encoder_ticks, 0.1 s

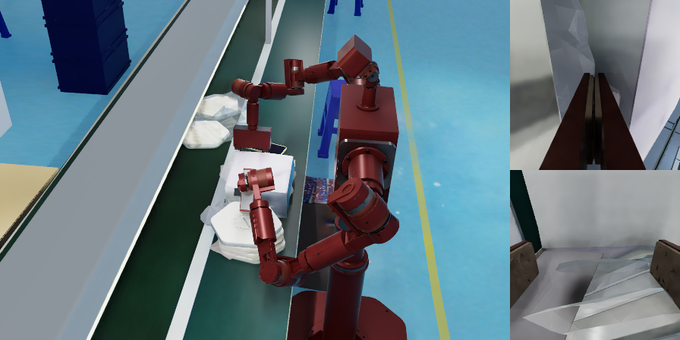R joints -36 53 41 -101 69 105 141, 393 -296 63, 0 12 -99, -100 0 0, 73. L joints 41 93 -35 -95 -57 78 -74, 353 -25 99, 1 -71 -71, 0 -71 71, 0. Camera 122 1552 1300, 11 -82 -56, -99 -14 0
1638,2653,2510,898,2828,3239,3651,73,2520,3111,1652,964,1402,2936,1203,0

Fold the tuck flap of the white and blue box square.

1623,2639,2530,886,2825,3249,3641,31,2520,3111,1652,964,1402,2936,1203,0
